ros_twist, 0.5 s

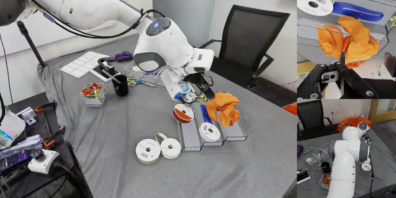R 736 -435 192, 55 -21 -81, 37 93 1, 66. Camera 275 -732 627, 39 63 -67, 82 -57 -6

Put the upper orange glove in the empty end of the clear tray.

twist: {linear: {x: 0.040, y: -0.010, z: -0.105}, angular: {x: -0.05, y: -0.12, z: 0.01}}
gripper: {position: 0.065}
